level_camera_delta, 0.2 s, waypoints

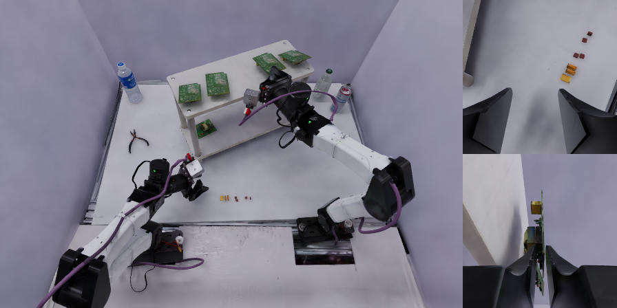R 140 572 644, -47 2 88, 0 -100 2, 9. L -91 837 376, 79 42 44, 49 0 -87, 53. Camera 941, 1 86 51, 100 -1 0

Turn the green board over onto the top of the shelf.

R509498505500503499491 L499500498499501500501
